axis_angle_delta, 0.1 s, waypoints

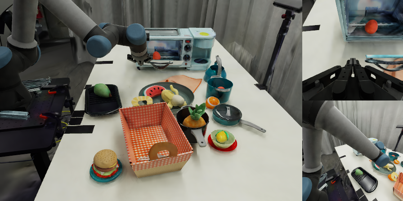R 600 106 111, 15 69 -71, 97 -22 -1, 1. Camera 450 -928 542, 16 83 -54, 98 -19 0

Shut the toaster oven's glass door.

position: 0.8 4.6 4.9; rotation: 0.12 -0.96 0.23 0.5; gripper: 0.0
